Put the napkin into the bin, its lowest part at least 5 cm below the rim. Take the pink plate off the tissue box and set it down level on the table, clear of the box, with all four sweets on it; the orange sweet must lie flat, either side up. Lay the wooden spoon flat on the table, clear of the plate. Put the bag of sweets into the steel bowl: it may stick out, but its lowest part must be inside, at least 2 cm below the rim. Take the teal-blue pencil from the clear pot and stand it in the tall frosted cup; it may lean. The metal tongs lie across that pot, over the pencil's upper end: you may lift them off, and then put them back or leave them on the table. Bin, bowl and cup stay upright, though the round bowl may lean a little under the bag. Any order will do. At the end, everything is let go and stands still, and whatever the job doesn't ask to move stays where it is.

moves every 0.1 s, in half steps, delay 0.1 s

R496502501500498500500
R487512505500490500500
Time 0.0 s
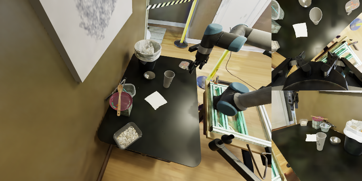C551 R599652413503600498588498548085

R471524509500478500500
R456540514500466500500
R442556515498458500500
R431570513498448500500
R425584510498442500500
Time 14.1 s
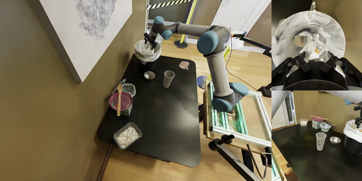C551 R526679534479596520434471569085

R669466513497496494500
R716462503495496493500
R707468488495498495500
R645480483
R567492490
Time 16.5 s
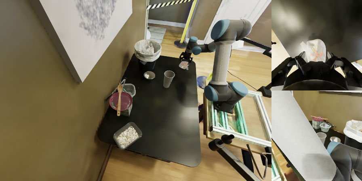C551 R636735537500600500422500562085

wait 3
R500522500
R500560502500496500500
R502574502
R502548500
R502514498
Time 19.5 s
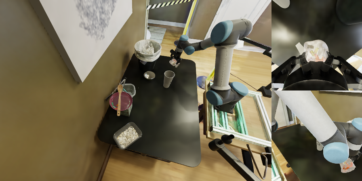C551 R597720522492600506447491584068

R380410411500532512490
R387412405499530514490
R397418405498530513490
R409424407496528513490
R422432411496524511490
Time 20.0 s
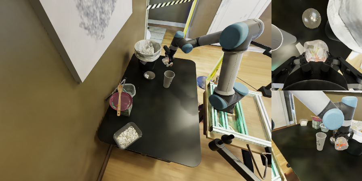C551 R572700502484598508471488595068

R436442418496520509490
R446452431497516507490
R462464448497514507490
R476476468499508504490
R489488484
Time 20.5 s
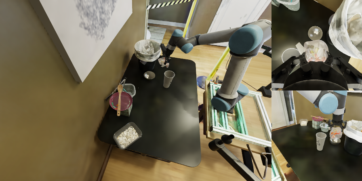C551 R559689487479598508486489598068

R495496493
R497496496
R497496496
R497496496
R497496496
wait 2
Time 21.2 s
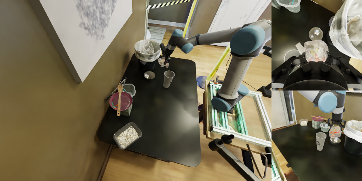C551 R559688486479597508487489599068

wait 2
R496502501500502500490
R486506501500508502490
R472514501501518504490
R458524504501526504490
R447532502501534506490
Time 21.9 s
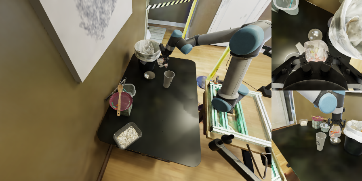C551 R555689486478597510494489599068

R437536502501538508490
R430540497502544510490
R426544494500544512490
R425544490501546514490
R426542487501544514490
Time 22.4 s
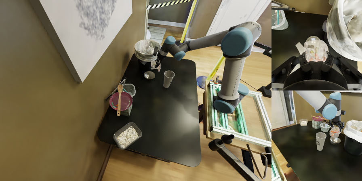C551 R540697484475595518527489596068

R432540484501542514490
R440536485499536514490
R450532485499530514490
R461526489498524511490
R475518495499516506490
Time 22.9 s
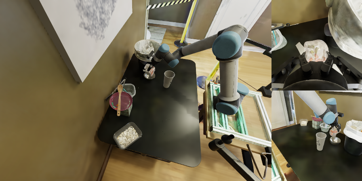C551 R527705480470592525555494584068

R488510500500506502490
R496506503
R498504502
R498506502
R500506502
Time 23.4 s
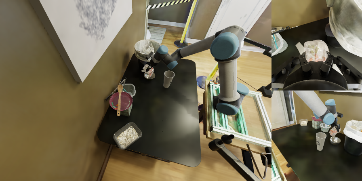C551 R525706479470591527558496581068

R501506504
hold
hold
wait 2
R501544518
R510628545
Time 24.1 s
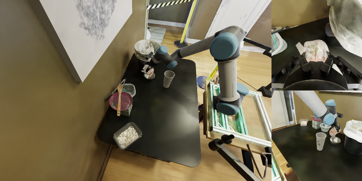C551 R525707480470592527558495581068

R516662552
R514606532
R506534509
hold
hold
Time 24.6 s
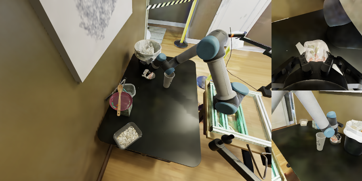C551 R527729487470592527558495581068

hold
R500498500498500500517
R500498500498502500517
R500498500500502500517
R500498500500500500513
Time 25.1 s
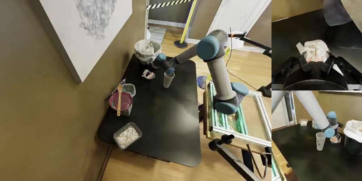C551 R527729487470592526559496581078

hold
hold
hold
hold
R492452487
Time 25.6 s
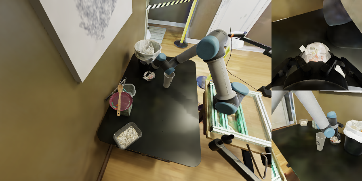C551 R527729487470592526558496581085

R484368460
R484334446
R491392463
R498468488
hold
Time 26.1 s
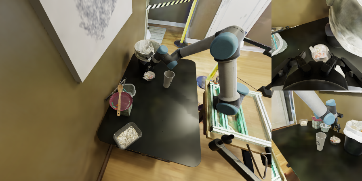C551 R525707480470592526558496581085

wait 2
R496500499
R480500493498504500500
R460498483492510501500
R438500473488516500500
R420498462484520499500
R405496449482522499500
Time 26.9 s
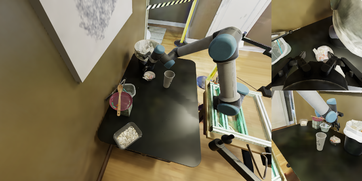C551 R516705477471593524564500577085

R396494434477526498500
R390492421477530498500
R385490407477532494500
R387488393479534494500
R390486380478536492500
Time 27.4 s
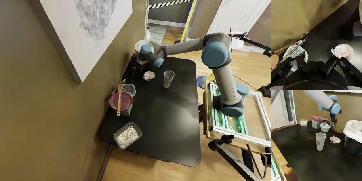C551 R492702460477596514580510559085

R398484368480538490500
R409482360481538487500
R422482356483536487500
R434482356488536488500
R447482359490534488500
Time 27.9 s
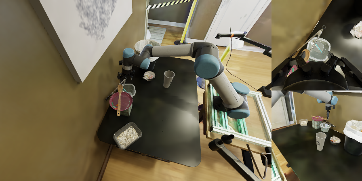C551 R470696430488599505594510531085

R459484365492532487500
R471486377494528487500
R482490391494524489500
R489494408496520491500
R493498432497514493500
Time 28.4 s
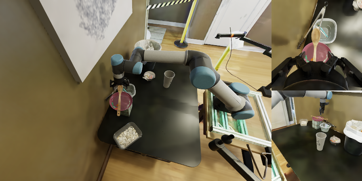C551 R462691402497600501600503508085

R496502458499508494500
R499506482
R501508492
R501508496
R502508498
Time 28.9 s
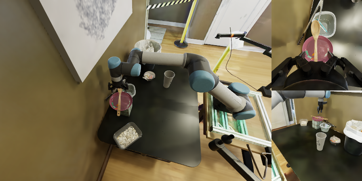C551 R462690395500600500600500503085

R502508498
R502508498
R500506498
R500504500
hold
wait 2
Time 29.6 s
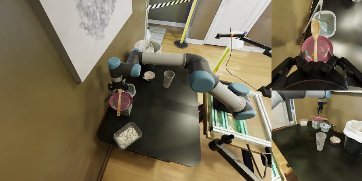C551 R462691395500600500600500503085

hold
R496534501
R492596501
R493620503
R496580501
R498526500
hold
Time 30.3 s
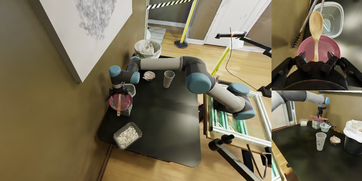C551 R460707395500600500600500503085

hold
hold
hold
R500500502500498500460
R500500502500498500460
R500500502500498500460
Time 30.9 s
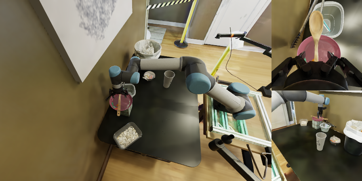C551 R460707395500600500600500504077

R500498502500500500460
R500498502500500500460
R500498500500500500460
R500498500500500500465
R500498500500500500481
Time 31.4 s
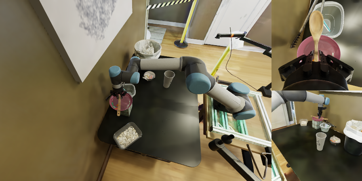C551 R460707395500600500600500504017

R500500500500500500485
R498500500500500500485
R503496495500502500485
R518490476500510500490
R540480452500522500490
R561468426500532502490
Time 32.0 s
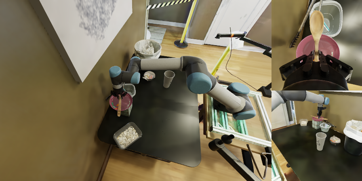C551 R462707393501600500600499500015

R583462409500540502490
R602460402500544502490
R616462401500546500490
R626466403500546500490
R626472411500542502490
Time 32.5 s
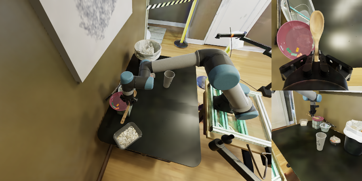C551 R484700373501600500595499467015

R616480425500538502490
R595484444500528502490
R562490464500518500490
R527492483500508502490
R507494495
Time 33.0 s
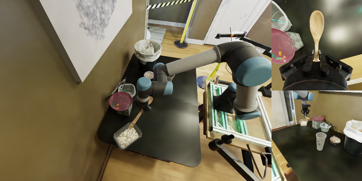C551 R505698360501600500584499446015

R502494498
R504494497
R504494497
R502494498
R502496498
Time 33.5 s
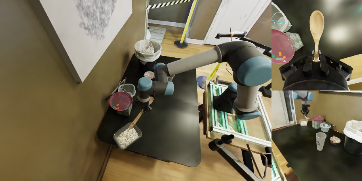C551 R506697360500600500584500445015

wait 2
R501506494
R510522480500506500490
R525546459500514500490
R542572439500524498490
R555592425500528498490
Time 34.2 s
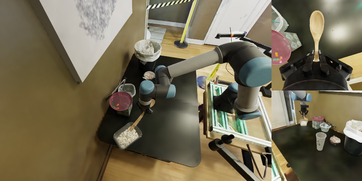C551 R509701355499600500580500440015

R572604415500534498490
R587612411500536498490
R599612410500540498490
R608610415500538498490
R614602422500538498490
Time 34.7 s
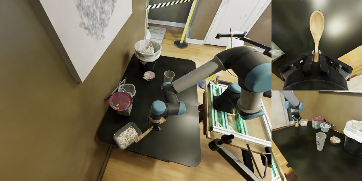C551 R526724335500600500561500421015

R614592434500536498490
R606580446500532498490
R594566456500528498490
R573550468500520498490
R549532481500514498490
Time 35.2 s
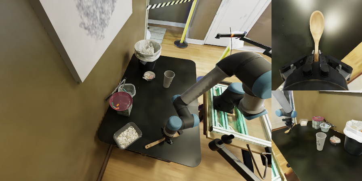C551 R549741322499600500538500408015

R523518494
R508510499
R504508499
R504508499
R504508499
R504508499
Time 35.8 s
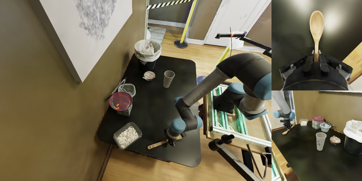C551 R554743320500600500534500406015

R502504500
hold
hold
R500500500500500500514
R500500500500500500510
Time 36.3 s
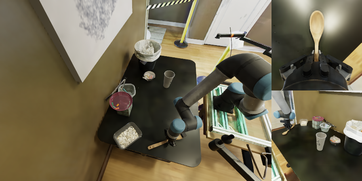C551 R554744320500600500534500406015

R500500500500500500510
hold
hold
hold
hold
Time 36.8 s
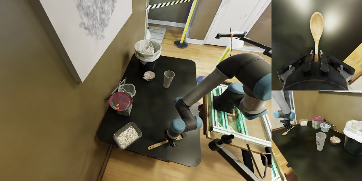C551 R554744320500600500534500406025

R485472517502494502500
R458412557503480506500
R436354595506468511500
R446360591504470511500
R471420552503484506500
R491474516
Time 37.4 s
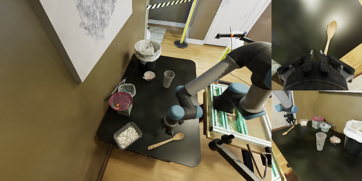C551 R546723334496600502549504413025

R494494503
R496496503
R496496503
R498496502
hold
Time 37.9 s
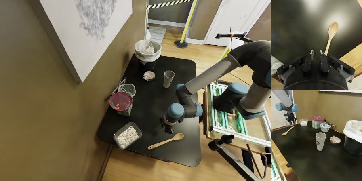C551 R545722335495600502550504414025

hold
R496498503
R489496506500496502500
R478494512499490504500
R465490519497482505500
R454488527497476507500
R445486535497472507500
R441486542499468508500
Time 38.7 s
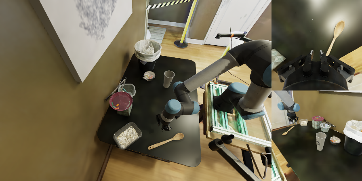C551 R538719339491600500560505420025

R433484547500464510500
R428482552500462512500
R424480561500460512500
R423478567503458514500
R424476571505456515500
